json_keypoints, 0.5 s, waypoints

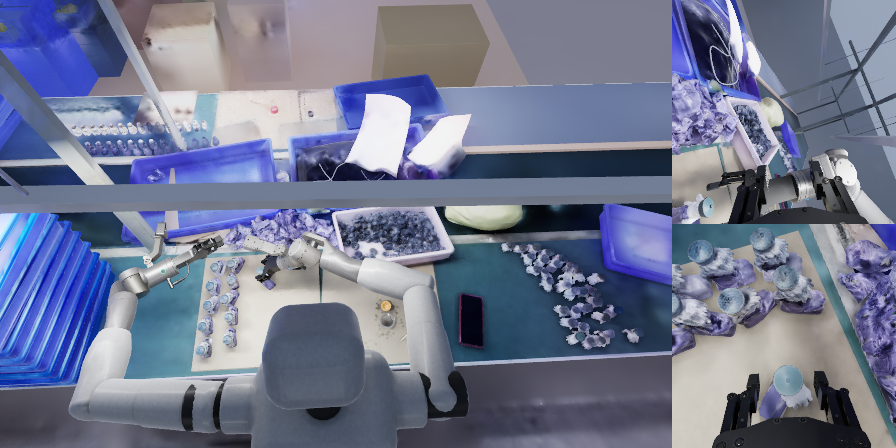R 447 205 81, 18 63 -76, 96 -27 1, 52. L 478 313 227, 53 -85 -2, -23 -16 96, 41. Camera -93 -19 1209, 53 -3 -85, -4 -100 0
{"right": {"points": [425.7, 129.9, 171.9, 412.7, 214.7, 80.7, 481.7, 195.4, 81.1]}, "left": {"points": [414.3, 415.0, 229.5, 470.5, 308.0, 256.8, 484.5, 318.0, 197.8]}}

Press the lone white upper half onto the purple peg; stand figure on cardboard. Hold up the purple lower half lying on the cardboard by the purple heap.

{"right": {"points": [416.3, 92.6, 238.1, 402.8, 177.1, 146.6, 472.1, 158.4, 147.3]}, "left": {"points": [414.4, 414.9, 229.8, 470.6, 308.0, 257.2, 484.7, 318.0, 198.0]}}
